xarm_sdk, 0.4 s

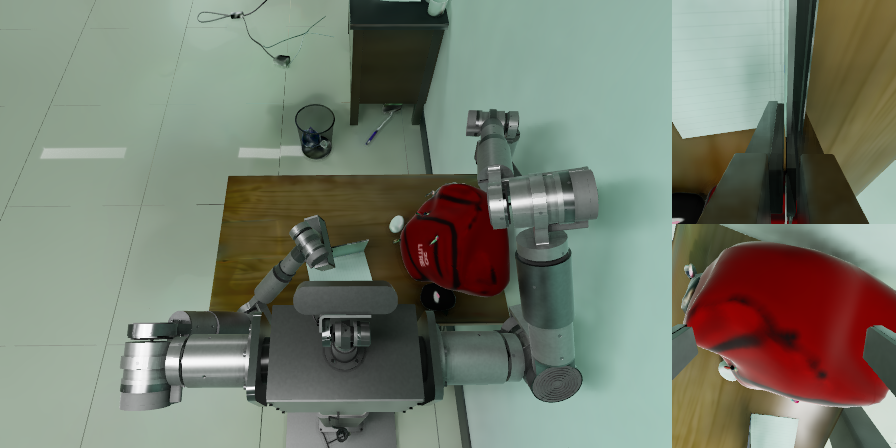R 470 -421 379, 8 -19 -98, -94 -33 -1, 80. L 405 36 135, 26 -23 -94, 95 21 21, 1. Camera -155 16 1344, 48 0 -88, -1 -100 0
right.set_servo_cartesian([469.9, -420.6, 378.6, -179.4, -12.0, -70.7])
right.set_gripper_position(846)
left.set_servo_cartesian([404.6, 35.5, 135.5, 167.5, 16.0, 99.0])
left.set_gripper_position(7)

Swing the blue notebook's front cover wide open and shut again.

right.set_servo_cartesian([472.0, -473.1, 383.9, -180.1, -15.1, -67.0])
right.set_gripper_position(850)
left.set_servo_cartesian([460.6, -6.6, 137.1, 166.9, 15.5, 89.7])
left.set_gripper_position(0)
